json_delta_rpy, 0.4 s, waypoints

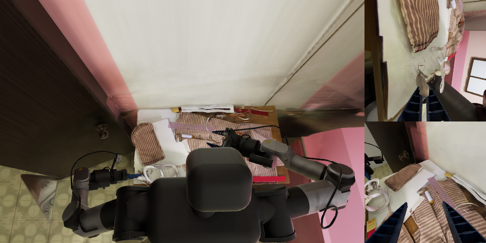R 313 -84 176, 38 81 -44, 87 -47 -12, 60. L 158 285 39, 15 -87 -46, 8 -46 89, 5. Camera 10 47 1307, 33 1 -94, -2 -100 -2

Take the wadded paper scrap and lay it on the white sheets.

{"right": {"position": {"x": -0.2, "y": 0.2, "z": -0.3}, "rotation": {"roll": 0.1, "pitch": 0.0, "yaw": 0.0}, "grip": 0.62}, "left": {"position": {"x": 1.4, "y": -0.6, "z": 0.1}, "grip": 0.38}}
